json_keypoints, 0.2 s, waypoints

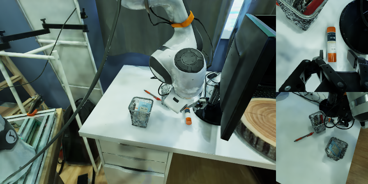R 651 78 79, 40 33 -86, 87 -44 23, 56. Camera 308 -313 500, 23 79 -57, 96 -28 0
{"arm": {"points": [603.3, 38.2, 181.5, 618.0, 94.5, 70.0, 683.6, 61.4, 87.5]}}

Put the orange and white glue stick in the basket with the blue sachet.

{"arm": {"points": [609.1, 37.6, 173.8, 624.3, 93.0, 62.0, 689.2, 60.8, 79.7]}}
